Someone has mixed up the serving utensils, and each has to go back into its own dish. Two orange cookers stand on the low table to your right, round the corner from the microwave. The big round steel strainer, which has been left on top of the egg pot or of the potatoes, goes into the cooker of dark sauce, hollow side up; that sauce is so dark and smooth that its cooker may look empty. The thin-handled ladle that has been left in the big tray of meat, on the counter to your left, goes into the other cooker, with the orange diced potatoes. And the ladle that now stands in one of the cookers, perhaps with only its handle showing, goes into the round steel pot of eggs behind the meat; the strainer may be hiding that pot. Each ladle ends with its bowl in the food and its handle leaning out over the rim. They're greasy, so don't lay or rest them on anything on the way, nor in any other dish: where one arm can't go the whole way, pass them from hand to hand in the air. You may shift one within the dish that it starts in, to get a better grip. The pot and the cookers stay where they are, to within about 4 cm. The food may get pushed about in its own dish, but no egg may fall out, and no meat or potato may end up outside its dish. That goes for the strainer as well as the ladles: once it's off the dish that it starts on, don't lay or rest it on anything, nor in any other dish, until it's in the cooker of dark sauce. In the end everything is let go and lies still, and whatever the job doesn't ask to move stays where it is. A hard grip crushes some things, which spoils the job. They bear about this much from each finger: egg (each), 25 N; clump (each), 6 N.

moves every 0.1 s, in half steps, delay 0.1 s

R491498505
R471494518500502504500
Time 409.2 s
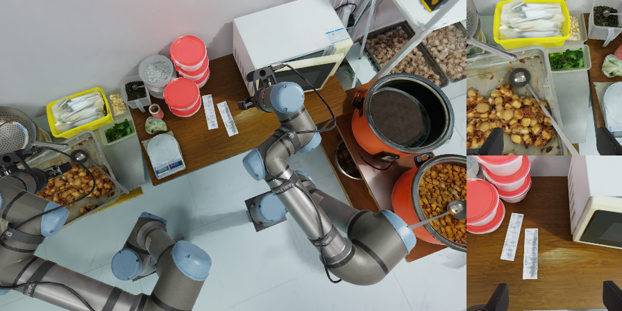C575 R516704362483586547594500535088 L345707300485587546594499533088

R436490539502504512500
R398486557501506518500
R361484570502506522500
R324484579502506527500
R293490581500506532500
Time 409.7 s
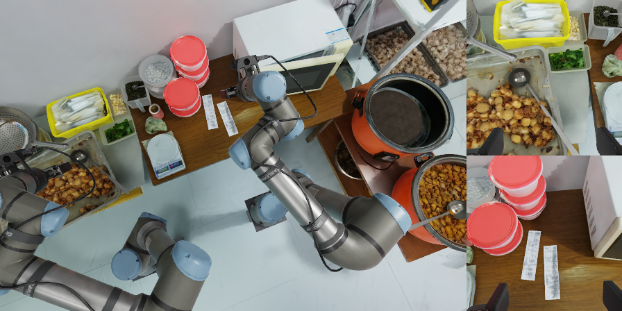C575 R492701375473583549594512531088 L345707300485587546594499533088

R262498577496508535500
R237510564492508540500
R214524548491508542500
R201540527488506545500
R190554501483504545500
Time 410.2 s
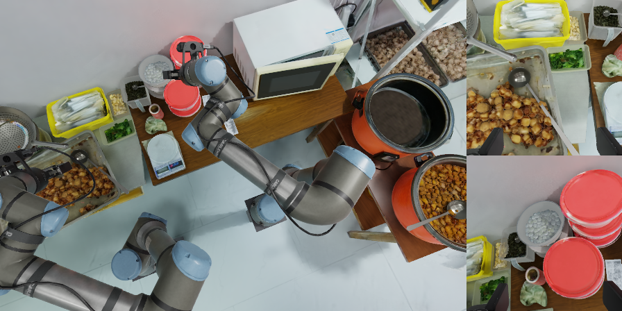C575 R440703388454575548589538525088 L345707300485587546594499533088

R300540491488502530500
R301550474486502529500
R285564454483502532500
R305560458484500528500
R320568443483498525500
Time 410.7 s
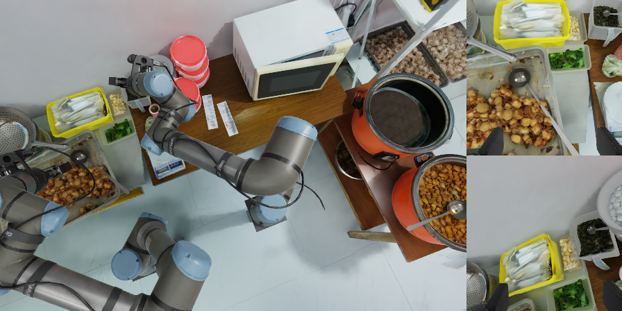C575 R387715383436565541575564517088 L345707300485587546594499533088

R313578423480498528500
R253614380471498538500
R285618372471496533500
R317616368471496529500
R347610372472494525500
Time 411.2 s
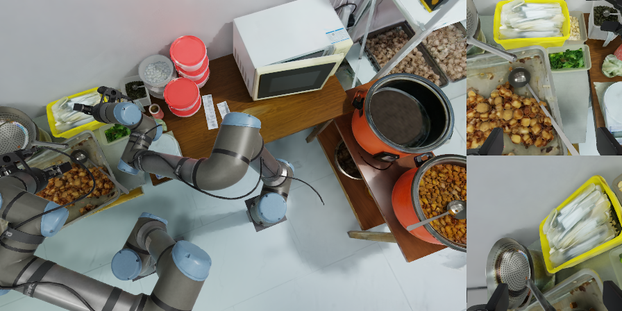C575 R343735362421554529558582505088 L345707300485587546594499533088

R379598380474496522500
R408582399480496518500
R437562422485496511500
R462540452491496507500
R481520477
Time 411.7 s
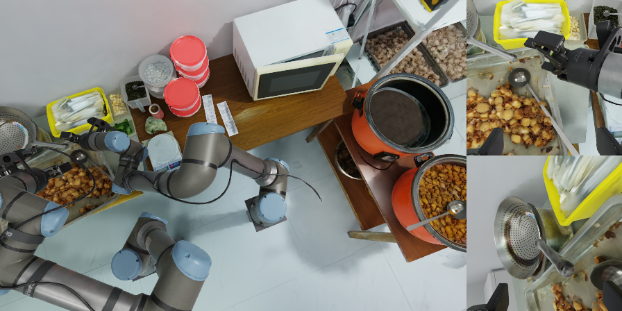C575 R320754339413546518545589492088 L345707300485587546594499533088

R494506493
hold
hold
hold
R489508500500500500461
R478514502500500500461
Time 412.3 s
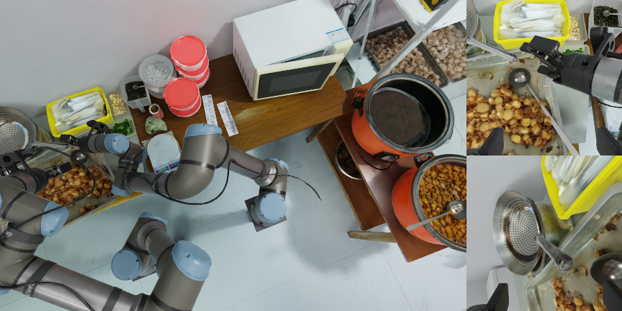C575 R319755338413546517545589491087 L345707300485587546594499533088

R471520503500500500461
R472522504500500500477
R472522504500500500492
R472520504
R472520504
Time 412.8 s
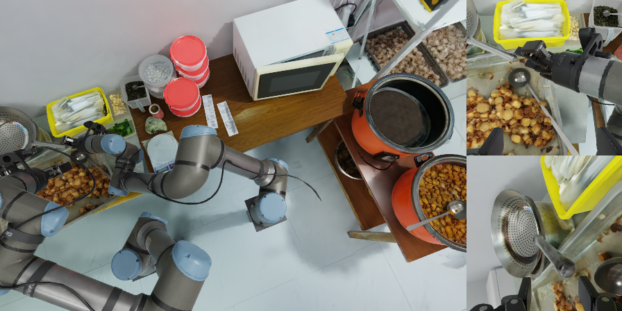C575 R312759338412545516544589491049 L345707300485587546594499533088

R472522504
R472522504
R472522504
R475520503
R475518503
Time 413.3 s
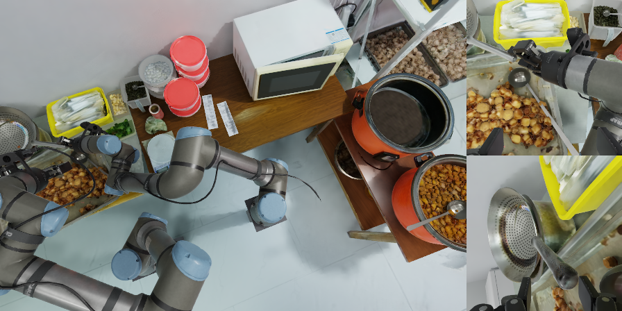C575 R306763339412545516544589491049 L345707300485587546594499533088

R478516502
R480516502
R484514502
R486512503
R500500500
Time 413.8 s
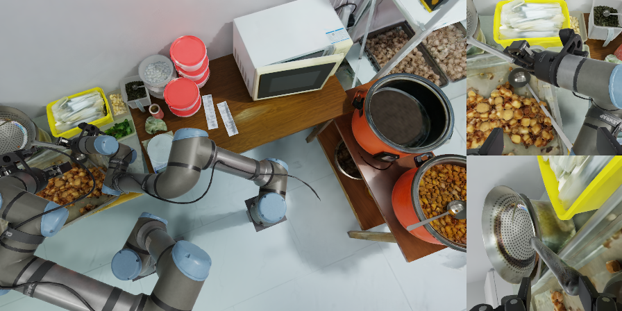C575 R304766340412545516545589491049 L345707300485587546594499533088

R500500500
R521494496
R510488498
R507488499
R500494500
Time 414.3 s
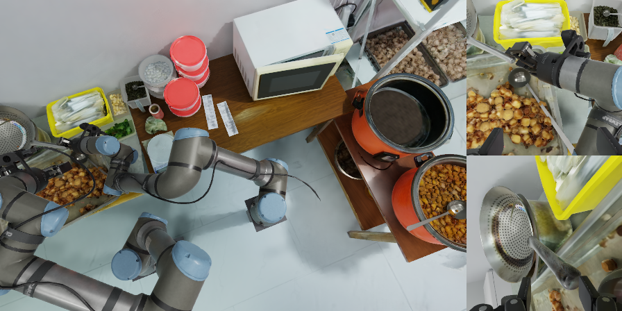C575 R305766339413546516545589491049 L345707300485587546594499533088

R500494500
R500494500
R500502500
R502516501
R502524501
R503526499
R502516501
R502510501
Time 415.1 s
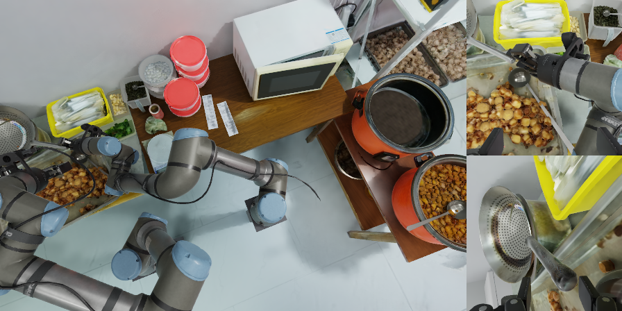C575 R305768339412545516544589491049 L345707300485587546594499533088

R500508500
R500508500
R500508500
R500506500
hold
hold
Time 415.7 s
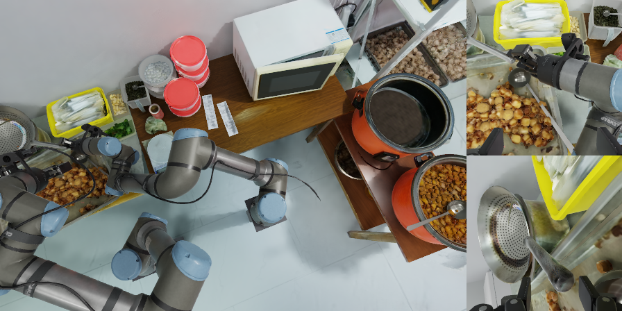C575 R305769339412545516544589491049 L345707300485587546594499533088

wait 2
R493504501
R488508504
R481512503
R481510503
R481508503
R486504503
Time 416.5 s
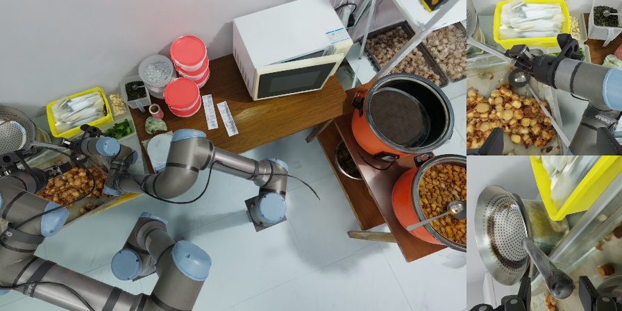C575 R302771340412545516544589491049 L345707300485587546594499533088

R488506504
R488506504
R488506504
R488504502
R490504502
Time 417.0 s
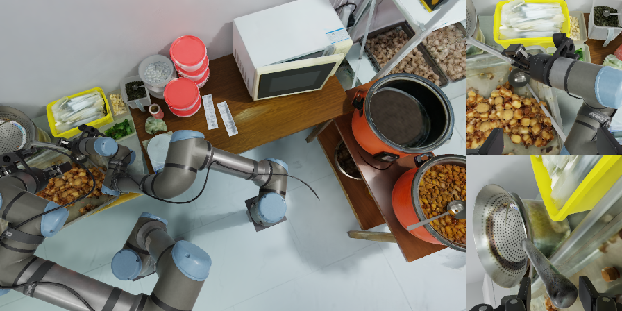C575 R299773340412545516544589491049 L345707300485587546594499533088

R490502502
R490502502
R495500502
R495502502
R495502502
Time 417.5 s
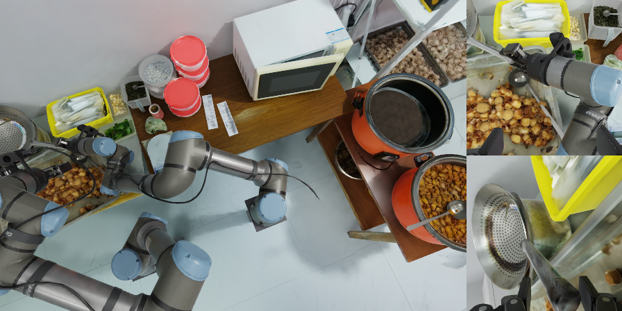C575 R297773341412545516544589491049 L345707300485587546594499533088

R493502501
R495502502
R495500502
R495502502
R495500502
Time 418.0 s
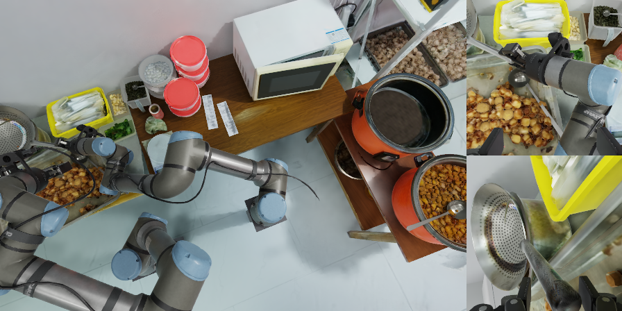C575 R296774341412545516544589491049 L345707300485587546594499533088

R495502502
R495500502
R495502502
R495502502
R495502502
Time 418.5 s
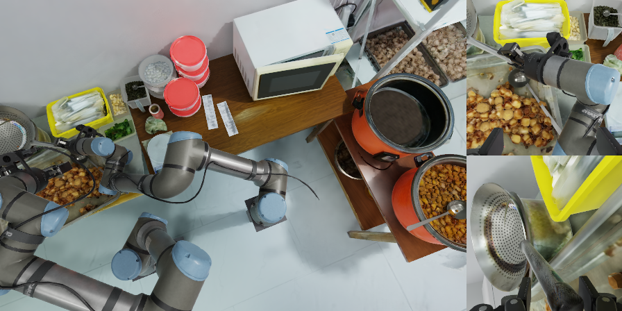C575 R295774341412545516544589491049 L345707300485587546594499533088

R495500502
R497500503
hold
hold
hold
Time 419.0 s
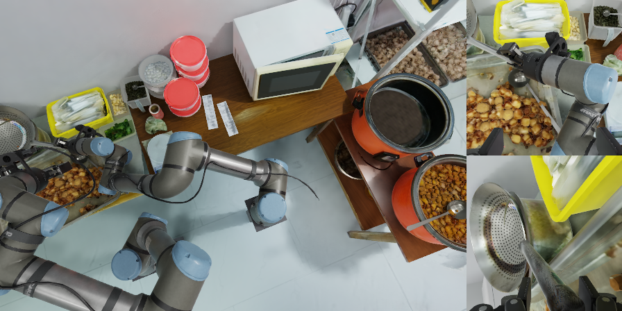C575 R294775341412545516544589491049 L345707300485587546594499533088

hold
R500498500500500500460
R500496500500500500460
R502486501500500500460
R503472499500500500468
R504468500500500500469
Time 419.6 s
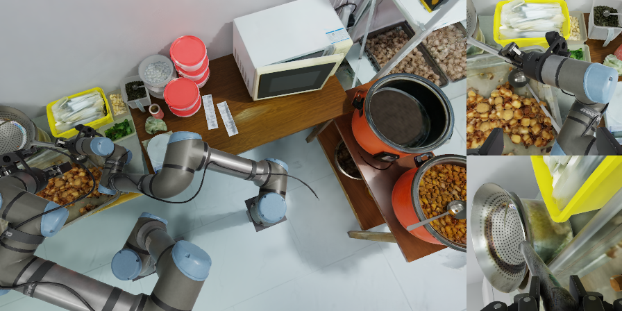C575 R294774341412546516545589491031 L345707300485587546594499533088

R504464500500500500470
R504466500500500500471
R504460500500500500471
R504460500500500500472
R504460500500500500473
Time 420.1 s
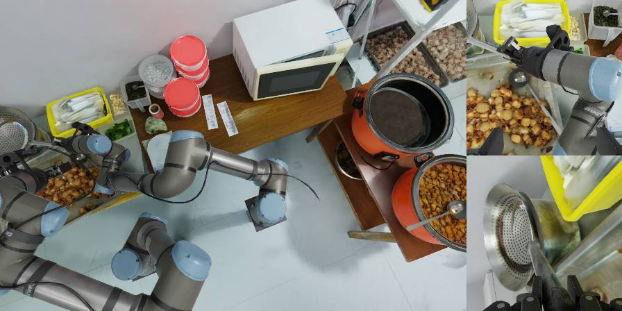C575 R295767341413546516545589491027 L345707300485587546594499533088

R503468499500500500474
R503468499500500500475
R503466499500500500476
R504458500
R504458500
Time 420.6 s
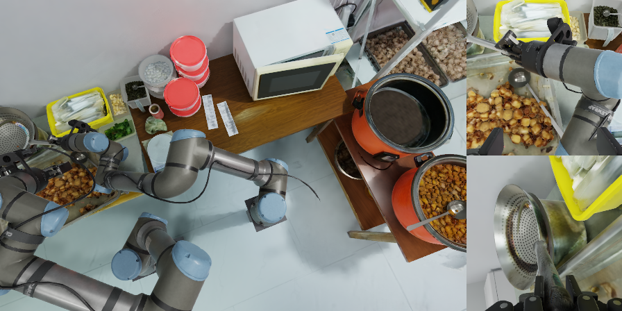C575 R296761341413546516545589491024 L345707300485587546594499533088

R504458500499500502478
R504460500500500500479
R504460500499500502479
R504458500502500501479
R504456500
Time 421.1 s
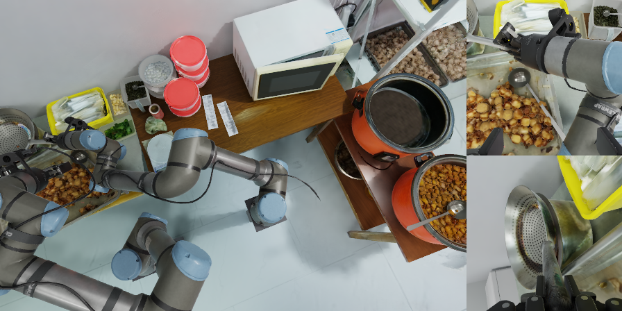C575 R296755341413546516546589491022 L345707300485587546594499533088

R507454499
R507452499
R507452499
R505454498
R505452498
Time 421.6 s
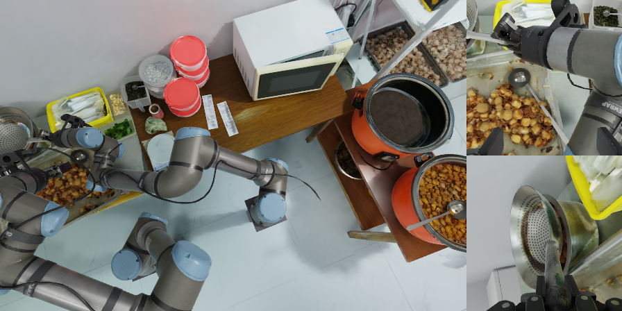C575 R298748341413547516546588492022 L345707300485587546594499533088

R504462500
R506460500
R508460501
R513452501
R513454501
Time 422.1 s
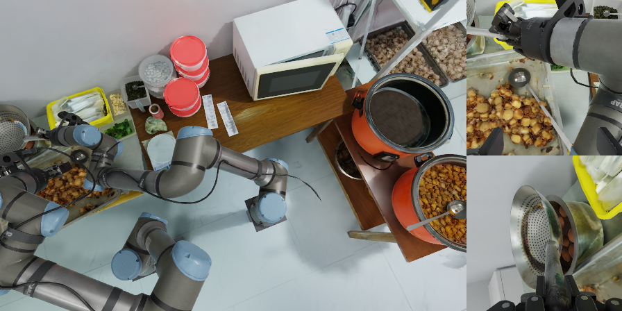C575 R299742341413547516546589492022 L345707300485587546594499533088

R513454501
R512454503
R514454502
R513462501
R514462502
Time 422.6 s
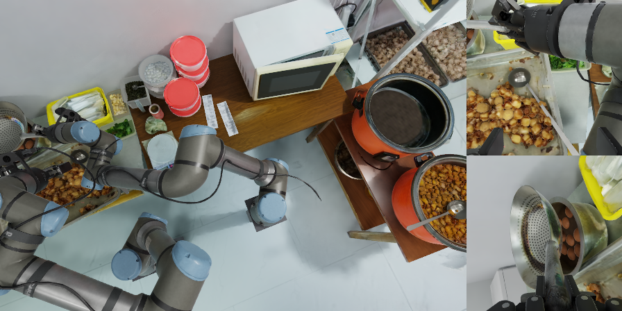C575 R301734341413547516546589492022 L345707300485587546594499533088

R514462504
R518458503
R518458503
R521458502
R518458503
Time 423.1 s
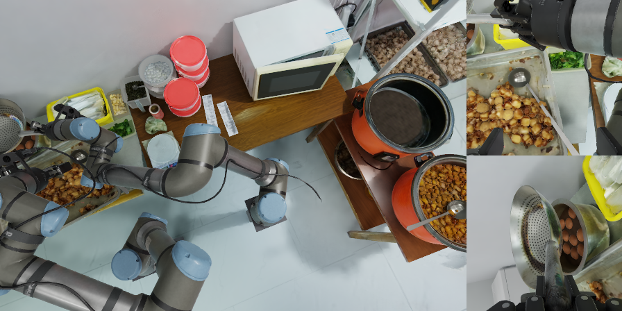C575 R304729342413547516546589492022 L345707300485587546594499533088

R514464502
R516466504
R520464504
R524460506
R516468502
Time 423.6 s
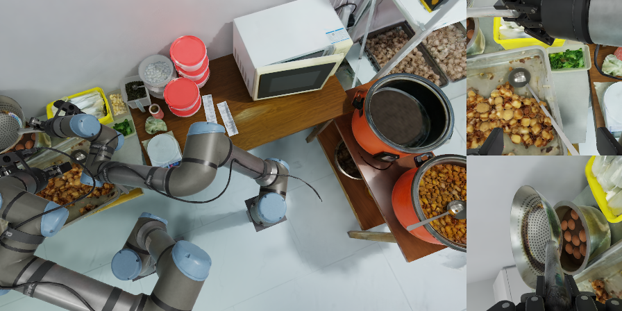C575 R308723343413547516546589492022 L345707300485587546594499533088

R508480501
R503488499
R503488499
R503490499
R500492500
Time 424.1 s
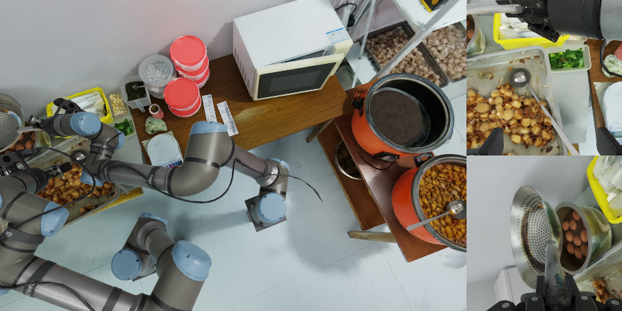C575 R309720343413546516545589492022 L345707300485587546594499533088

hold
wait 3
R504492500
R522474500498502499490
R546444499498504499490
R575414501497508497490
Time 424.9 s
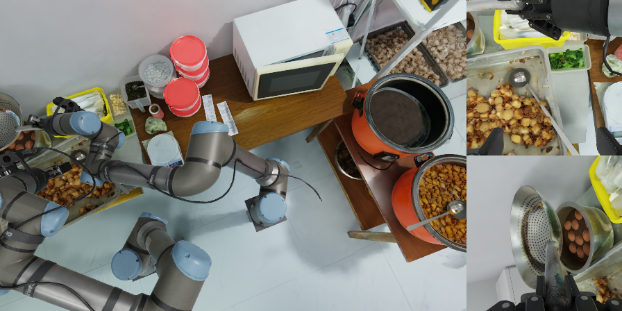C575 R311717343413546517545589491022 L345707300485587546594499533088

R604392500498510495490
R633376499498512495490
R658368494498512495490
R682368493498514495490
R707376491497514492490
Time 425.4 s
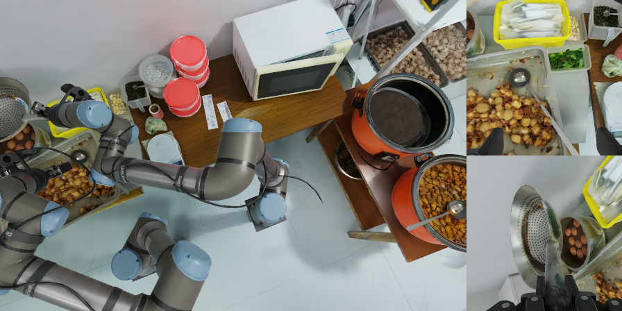C575 R342688342416550523547587485022 L345707300485587546594499533088

R728390488497516492490
R744406486497516492490
R753428486498518495490
R754452484498518495490
R751478485498516495490
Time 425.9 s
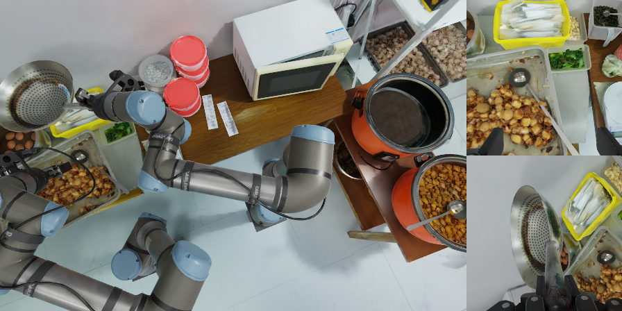C575 R390669340422554532549584478022 L345707300485587546594499533088

R738500484499516493490
R724518487500514494490
R704532489500514494490
R677540491500512496490
R648544492500512496490
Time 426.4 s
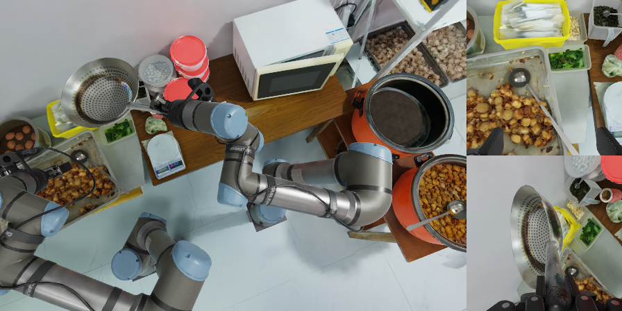C575 R441670336428557540550582472022 L345707300485587546594499533088

R619544495499510497490
R586538497499506497490
R550526499
R522514500
R504506500
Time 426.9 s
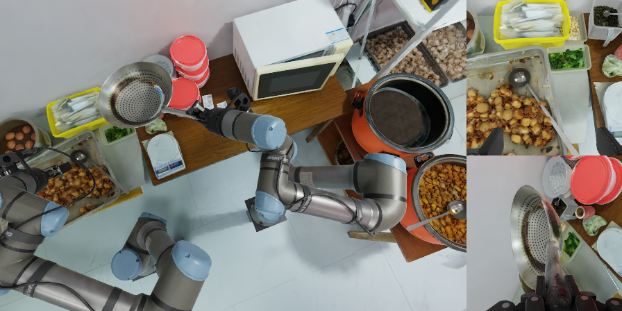C575 R463677335432559544550581469022 L345707300485587546594499533088

R500504500
hold
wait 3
R502502505501502498490
R511500520500508500490
R527498539500516500490
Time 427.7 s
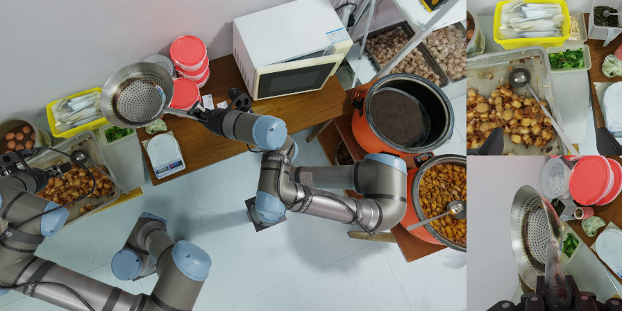C575 R464678336433559544550581468022 L345707300485587546594499533088

R545494564502526501490
R564494581502534501490
R583492597504542502490
R605490606503548503490
R627488611504554502490
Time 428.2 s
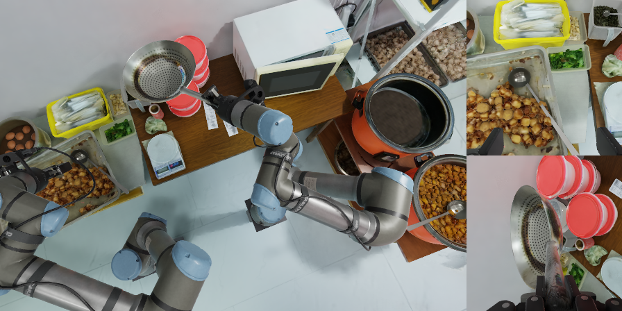C575 R479677354446558562539582458022 L345707300485587546594499533088

R650488612504558502490
R672488608504562502490
R694488600506566502490
R714488584506570502490
R731488565506572502490
